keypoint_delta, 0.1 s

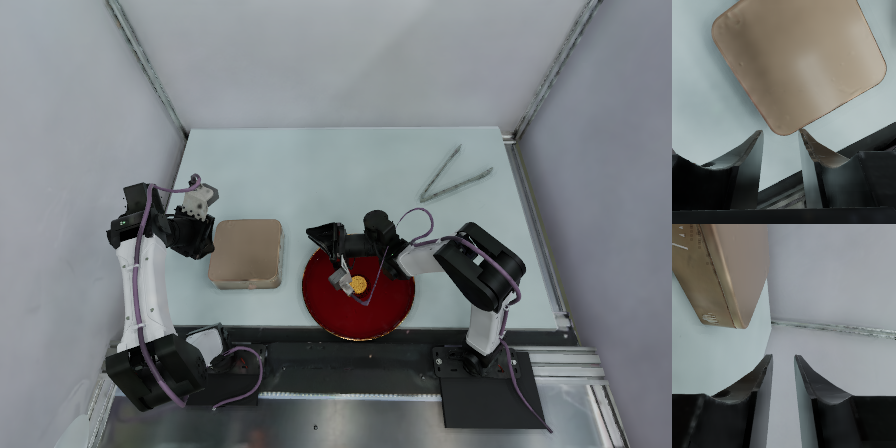R -79 816 448, -98 17 3, -17 -99 0, 18. L -327 767 402, 28 82 50, 88 -1 -48, 30. Camera 959, -2 86 51, 100 2 0

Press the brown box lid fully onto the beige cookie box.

R500499501499496500501504500 L498484495510492503513492507
